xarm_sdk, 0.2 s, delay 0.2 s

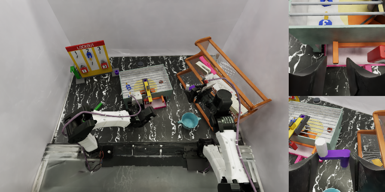R 265 -223 273, 87 46 -15, 47 -88 -1, 57. L 256 73 98, 89 19 -41, 21 -98 1, 36. Camera -192 2 962, 51 2 -86, 1 -100 -2
right.set_servo_cartesian([265.1, -223.4, 272.8, -175.7, -81.2, 23.6])
right.set_gripper_position(528)
left.set_servo_cartesian([256.4, 73.0, 98.4, 178.5, -65.9, 13.3])
left.set_gripper_position(338)

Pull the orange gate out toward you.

right.set_servo_cartesian([265.2, -223.4, 272.9, -175.9, -81.2, 23.7])
right.set_gripper_position(150)
left.set_servo_cartesian([259.3, 71.8, 90.9, 179.2, -64.4, 12.1])
left.set_gripper_position(336)
